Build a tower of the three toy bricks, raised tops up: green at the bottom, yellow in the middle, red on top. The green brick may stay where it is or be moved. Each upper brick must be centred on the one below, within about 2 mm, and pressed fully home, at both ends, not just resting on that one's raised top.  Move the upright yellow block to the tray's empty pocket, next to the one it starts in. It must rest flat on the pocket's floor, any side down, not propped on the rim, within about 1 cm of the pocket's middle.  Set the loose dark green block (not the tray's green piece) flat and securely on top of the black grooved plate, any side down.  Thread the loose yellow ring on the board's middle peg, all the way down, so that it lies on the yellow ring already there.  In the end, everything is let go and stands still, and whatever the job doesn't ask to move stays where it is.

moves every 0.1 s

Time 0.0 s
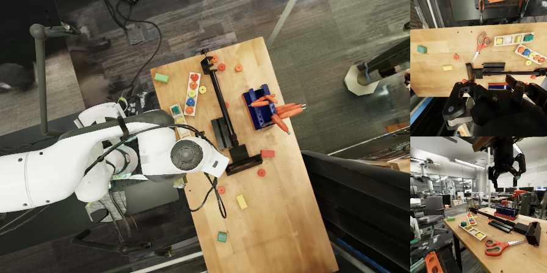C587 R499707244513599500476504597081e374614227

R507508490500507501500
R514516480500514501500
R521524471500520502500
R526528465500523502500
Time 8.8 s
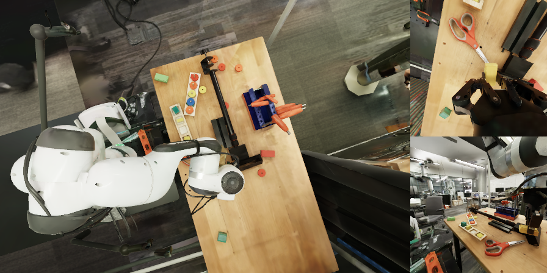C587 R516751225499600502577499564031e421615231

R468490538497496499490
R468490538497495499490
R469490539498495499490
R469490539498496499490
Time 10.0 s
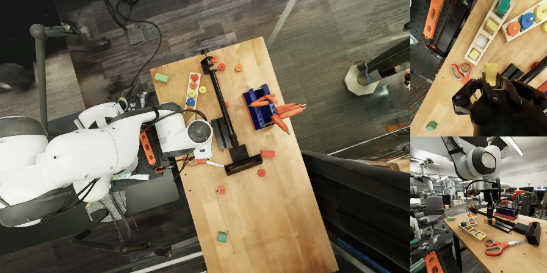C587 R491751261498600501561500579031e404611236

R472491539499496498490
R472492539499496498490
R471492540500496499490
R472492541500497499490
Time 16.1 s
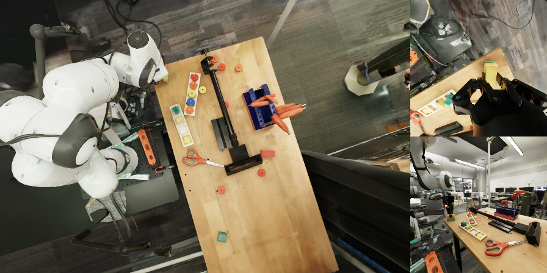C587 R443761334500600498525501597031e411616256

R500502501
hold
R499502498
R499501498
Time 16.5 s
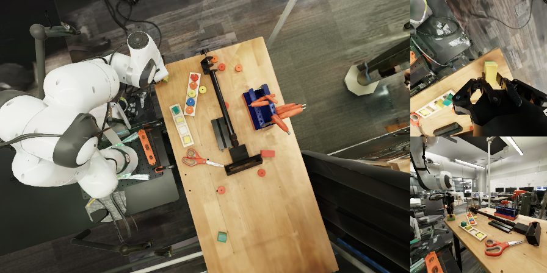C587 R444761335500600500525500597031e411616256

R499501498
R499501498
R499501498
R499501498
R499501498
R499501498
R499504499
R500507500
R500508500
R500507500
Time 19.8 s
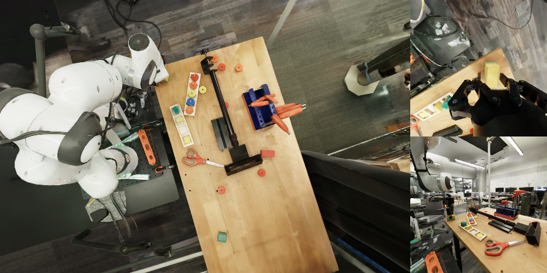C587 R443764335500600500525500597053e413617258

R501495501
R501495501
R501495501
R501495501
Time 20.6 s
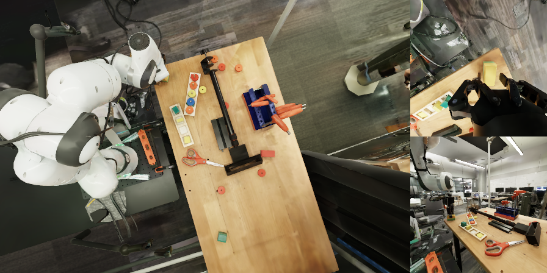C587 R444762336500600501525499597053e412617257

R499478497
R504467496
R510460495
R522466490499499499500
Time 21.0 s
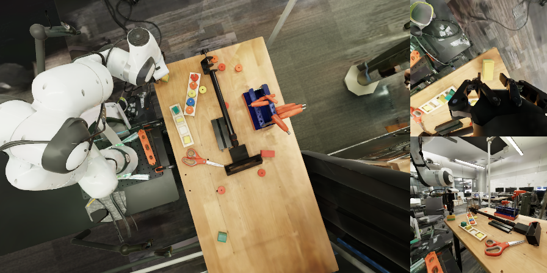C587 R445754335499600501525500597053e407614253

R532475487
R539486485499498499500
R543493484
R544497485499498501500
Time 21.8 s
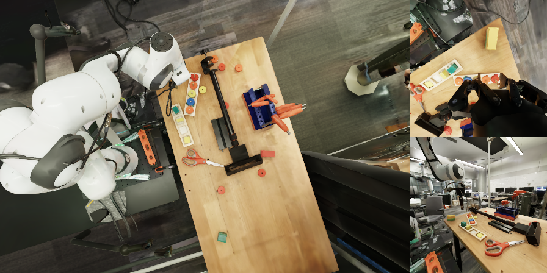C587 R467746327501600501522498598053e407613249

R545503489498497501500
R546508489498497501500
R547511488498497501500
R543519489498497501500
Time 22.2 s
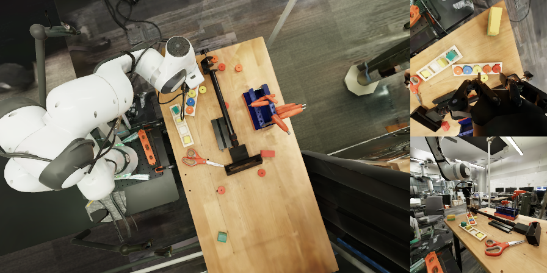C587 R480745323500600502520498598053e412614249

R537524491497498501500
R531526493497498501500
R522522497
R519520498
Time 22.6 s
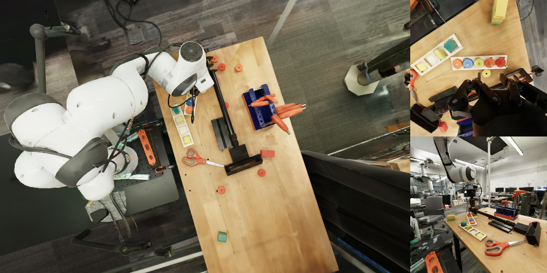C587 R487750321499600501519499598053e419617251

R517519499
R516518498
R516518498
R516518498
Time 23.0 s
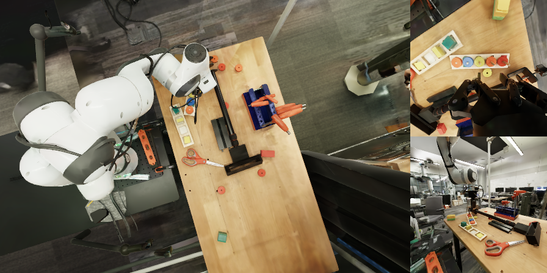C587 R489752320498600500518501598053e422618252

R516518499
R516518499
R515517500500498498500
R513515500500498497500
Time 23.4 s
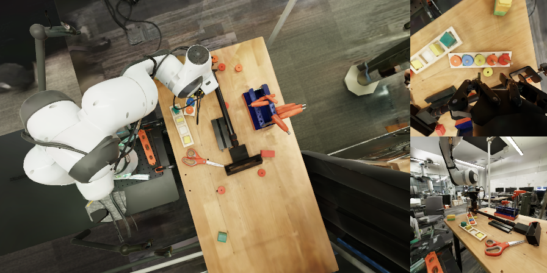C587 R490755320497600500518501598053e424619253

R512512500
R510511500
R509509500
R509509500
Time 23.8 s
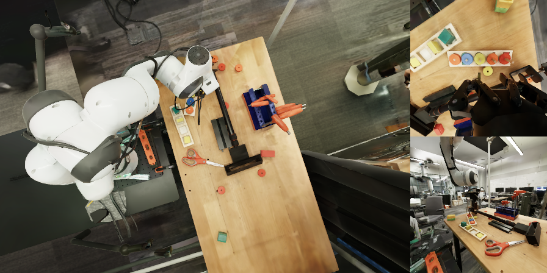C587 R492755320499600500517500599053e425619253

R507509500
R505507501
R502504502
R500501502
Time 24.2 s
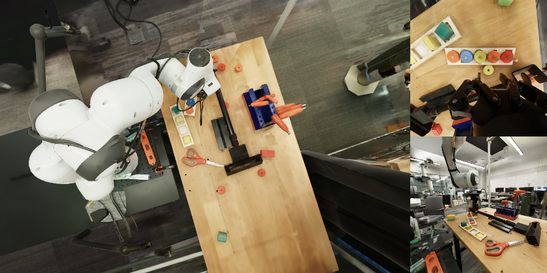C587 R493758320500600500516500599053e427620254

R499498502
R499498501
R498498500
R498498499
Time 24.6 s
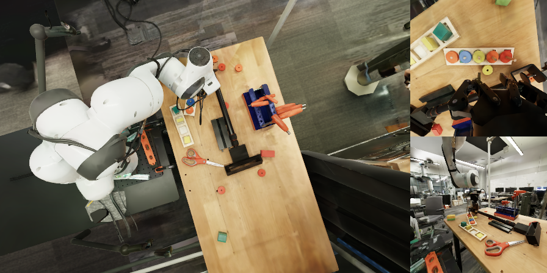C587 R493758320500600500517500599053e427621254

R499498498
R499498498
R499498498
R499498498
R499498498
R499507499
R499513499
R499519499
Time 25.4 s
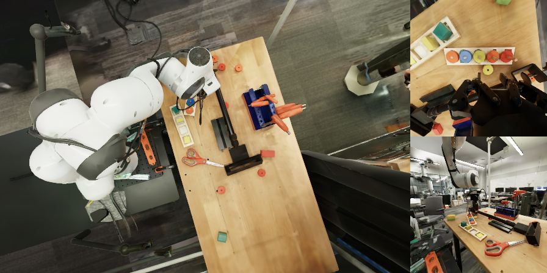C587 R494758320500600499517501599053e427621254

R499519500
R499520501
R500519502
R500518502
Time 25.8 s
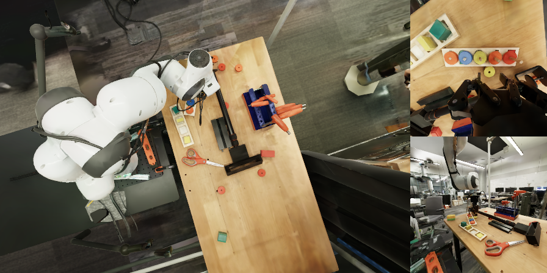C587 R493762320500600499517501599053e429622255

R500517502
R500514502
R500514502
R500514502
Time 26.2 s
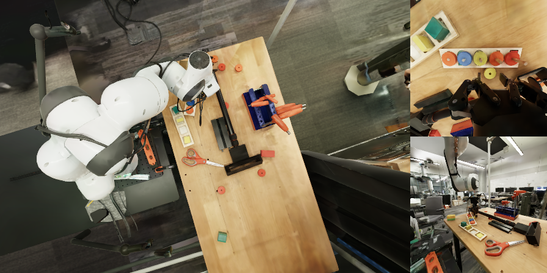C587 R493765319500600499517501599053e431623256

R500512503
R500511503
R500508502
R501507502
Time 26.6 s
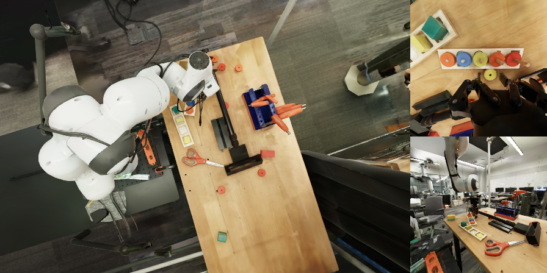C587 R493766320500600499517501599053e432624257

R501506502
R501506502
R500506502
R500505501
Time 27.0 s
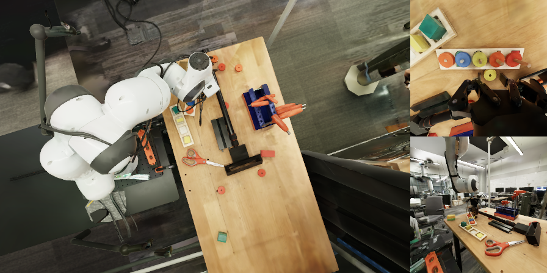C587 R493767320500600500517500599053e432624257

R500503501
R501500501
hold
R501498500
R501498500
R501498500
hold
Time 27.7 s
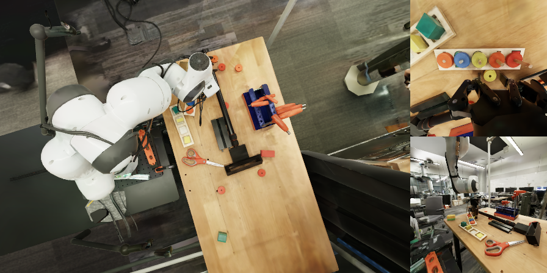C587 R493768320500600500517500599053e433624257

hold
hold
hold
hold
R499499499500500501460
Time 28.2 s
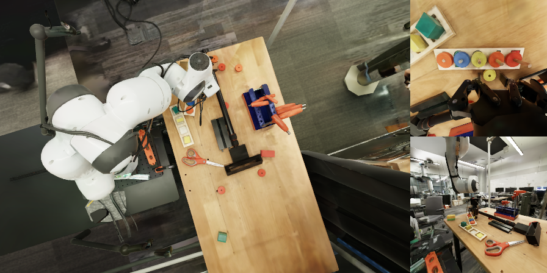C587 R493768320500600500517500599051e433624257

R499499499500500501460
R499499499500500501460
R499499499500500501460
R499500499500500501465
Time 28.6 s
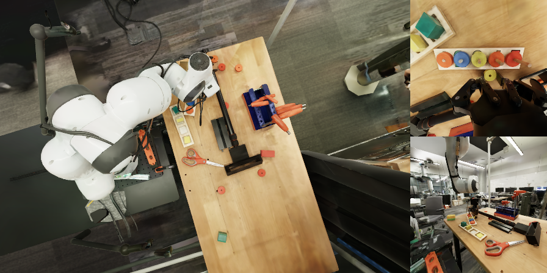C587 R494768320500600500517500599035e433624257

R499500499500500501465
R499500499500500501465
hold
R498500500
R498500501
R498500501
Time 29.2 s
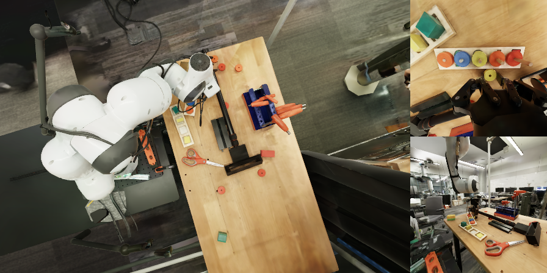C587 R494768320500600500517500598035e433624257

R498488501
R499477500
R500464500
R501454499
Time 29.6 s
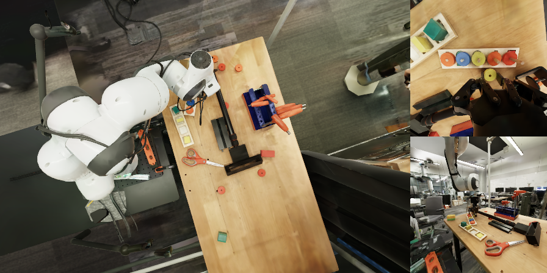C587 R493763321499600500518500598035e430623256

R498458497500505499490
R496465496500511499490
R493477495500518499490
R491486494499523499490
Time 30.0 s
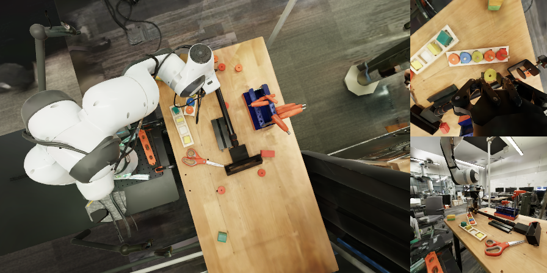C587 R493752320499600500527500596035e424619253

R488493493499526499490
R487495493499528499490
R486497493500529499490
R486497492500529499490
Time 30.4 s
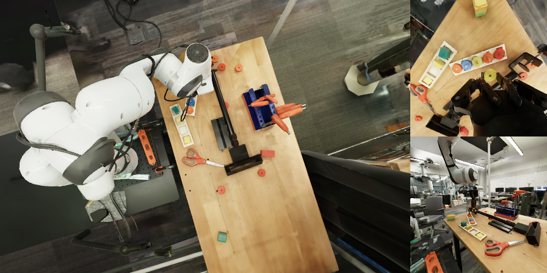C587 R490751319498600500551501586035e421618252

R486498491500529499490
R487499491500529498490
R487499491500529498490
R488500492500529498490
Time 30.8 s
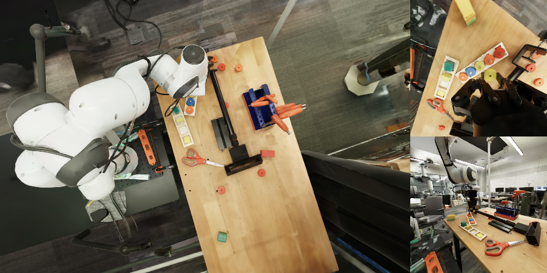C587 R487751317498600500572502570035e419617251

R488500492500529498490
R489500493500529498490
R492499494500521498490
R492499495501516498490
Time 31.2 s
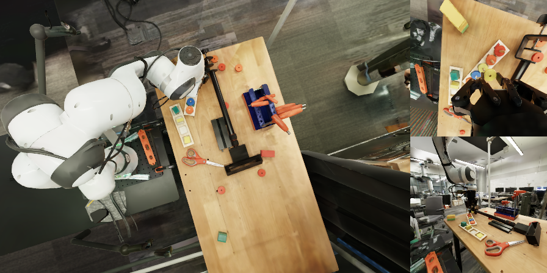C587 R484751316498600499586503551035e417616250

R492499495501513498490
R491500494501512497490
R491500494501512497490
R493500495501510497490
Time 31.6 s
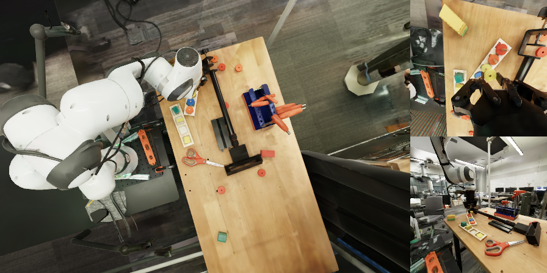C587 R481752314497600498590503543035e415615250

R496500497501507497490
R499499499502505497490
R500500500502504497490
R501500500502503497490
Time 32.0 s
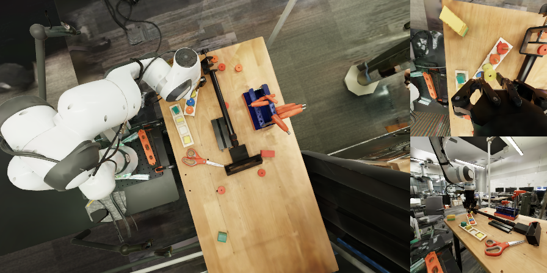C587 R480751314497600498592503540035e414615249

R501500501502503497490
R500500501502502497490
hold
hold
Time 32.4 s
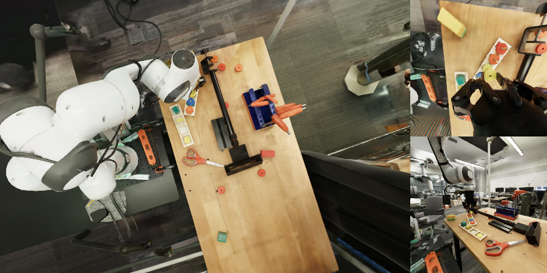C587 R480752314499600500593500538035e414615249

hold
hold
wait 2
R501506501
R501510501
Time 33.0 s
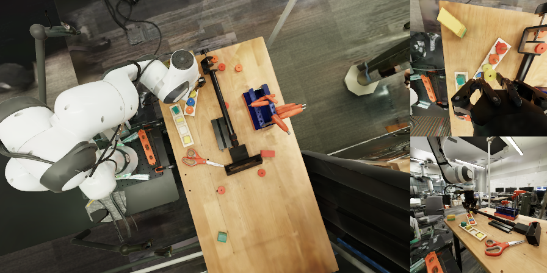C587 R480751314500600501593500538035e413615249

R501513501
R501515501
R502516502
R502516502
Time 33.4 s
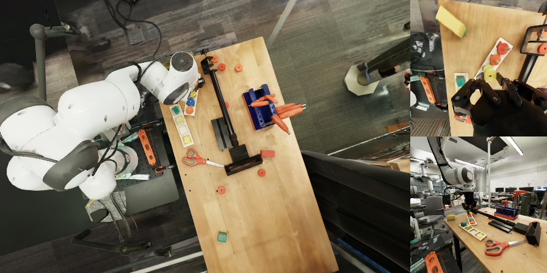C587 R480754314500600501593500537035e414615249

R503516502
R503516501
R503513501
R503510501
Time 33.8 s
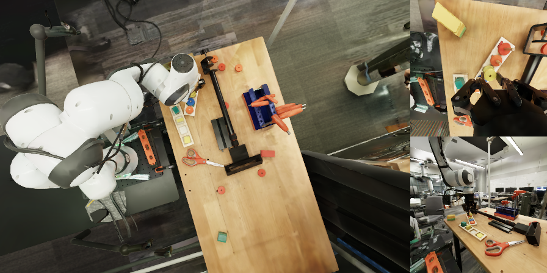C587 R480757314500600501593500537035e416616250

R503507501
R503506501
R503506501
R502506501
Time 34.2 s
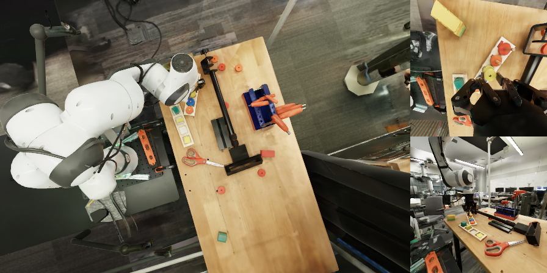C587 R480757314501600501593499538035e417616251

R502506501
R502506501
R501506501
R501502501
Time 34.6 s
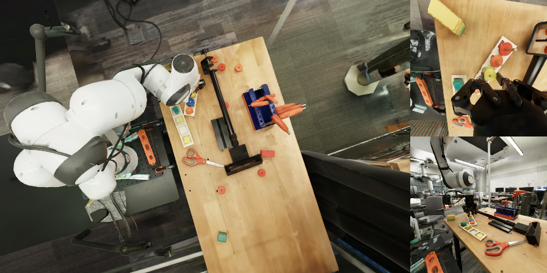C587 R480760314500600500593500538035e418617252

R502497502
R502493502
R501493501
R499494500
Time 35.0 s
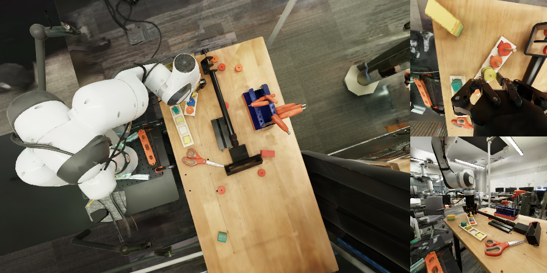C587 R481759315500600500593500538035e419617252

R498495499
R498496498
R497497498
R497498497
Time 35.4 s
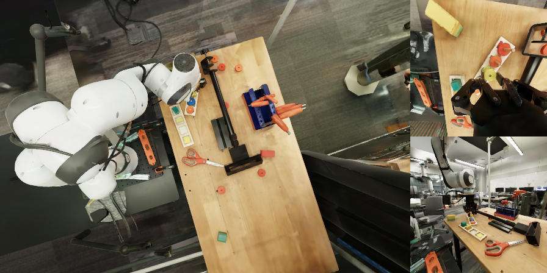C587 R482759315501600501593499538035e419617252

R496499497
R496500497
R496500497
R497500498
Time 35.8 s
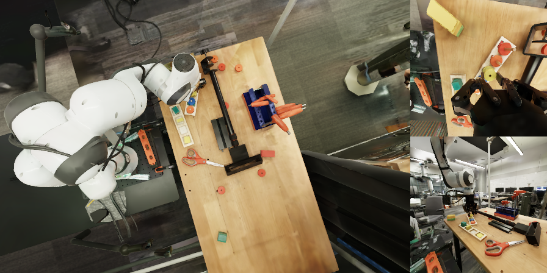C587 R481758315500600500593500538035e418617252

R498500499
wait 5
R502503501
R504505503
R504508503
R504511503
R504513503
R504515503
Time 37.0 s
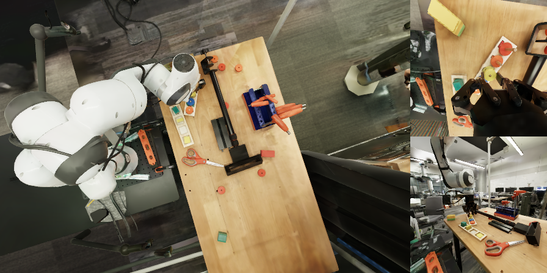C587 R480759314499600500593501538035e418617252

R505513504500500500518
R506511504501500499518
R507508505501500499518
R508507506501500499511
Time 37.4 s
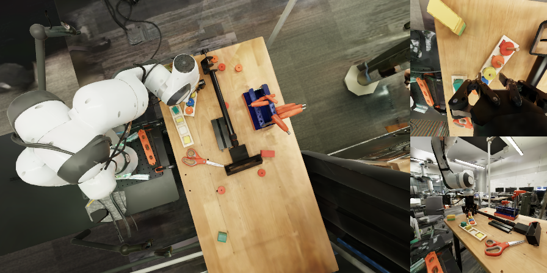C587 R479761314498600499593502538052e419617252

R508506506
R508506506
R508506506
R507505505
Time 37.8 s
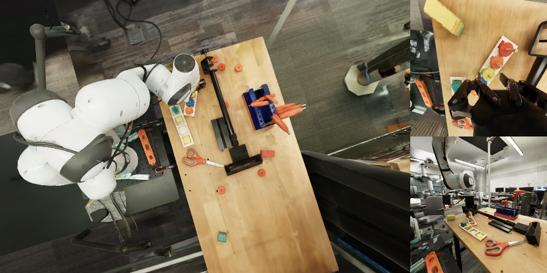C587 R480762315499600499593501538053e420618253

R505503503
R504501501
hold
hold
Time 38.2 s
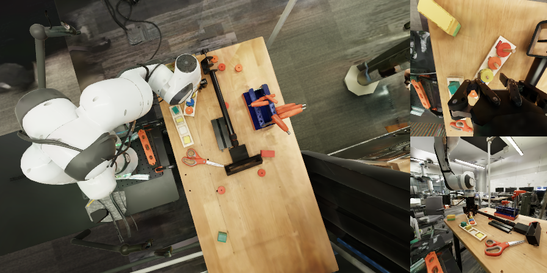C587 R482763315499600500593501537053e422618254

R499488499
R498478498
R494470490
R488464481
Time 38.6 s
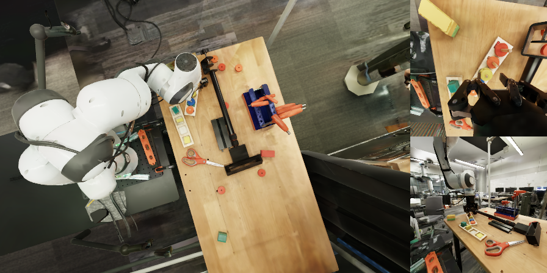C587 R483759316501600501593499537053e420617252

R481469469499501501500
R474477458
R471485450499501502495
R469490447500501503495
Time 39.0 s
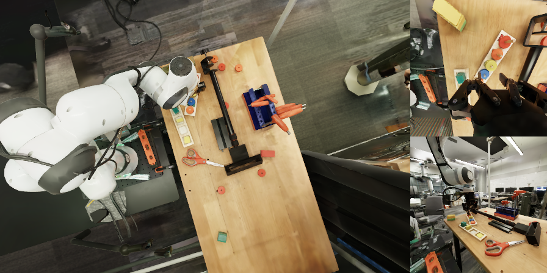C587 R480754309502600500594498535052e413614248

R470493447
R470494449501501502500
R472495453
R475495459
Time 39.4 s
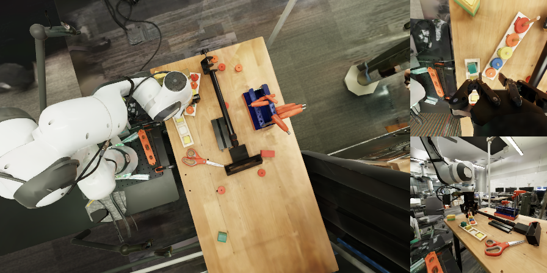C587 R473754295499600499595501533048e404612242

R479496465
R484496475
R487497478502499500500
R488497481
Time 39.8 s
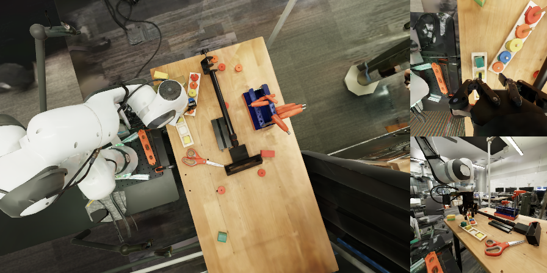C587 R470754289500600498595501532048e399611238

R489498482
R490498483
R490498483502500500500
R491498484
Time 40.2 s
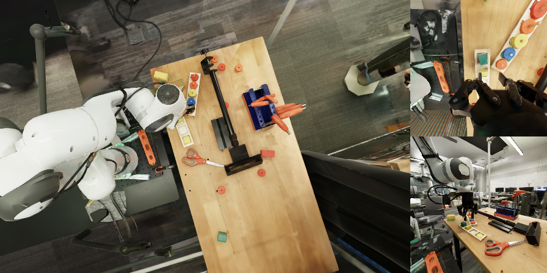C587 R468754286499600498595501532048e397611237

R491498484
R492498486
R493497488
R494497491
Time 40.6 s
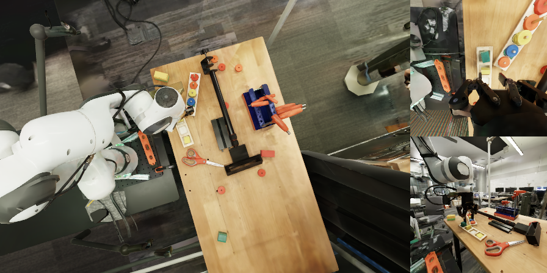C587 R467754283500600498595501531048e395611236

R495497493
R495498493
R495498494
R496498494
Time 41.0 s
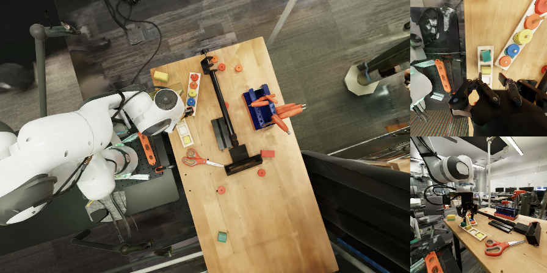C587 R467754282499600499595501531048e394611235

R497498496
R498498498
hold
hold
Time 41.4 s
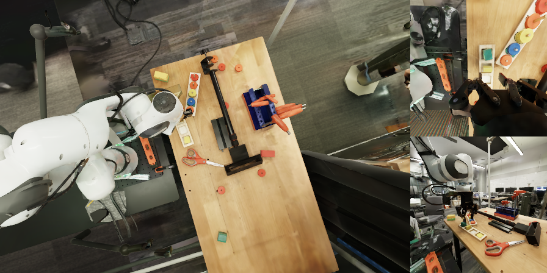C587 R466753281500600500595500532048e392611234

hold
R500501502
hold
hold
